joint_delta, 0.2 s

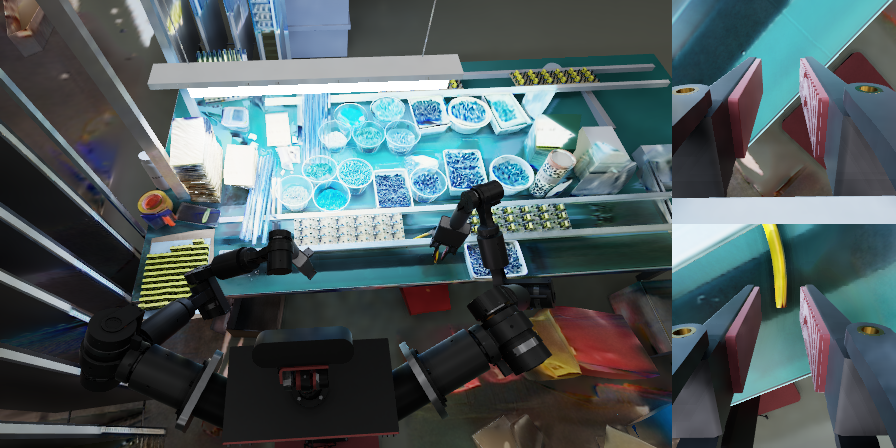R joints -85 61 124 -116 51 130 44, 409 -446 50, 0 0 -100, -41 -91 0, 24. L joints 28 102 -50 -93 -38 116 -45, 344 30 93, 12 -13 -98, -70 -71 0, 23. Camera -151 -43 1285, 50 -3 -87, -5 -100 0

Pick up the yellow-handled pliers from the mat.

R484502488506495472488499 L500500500500500500500501
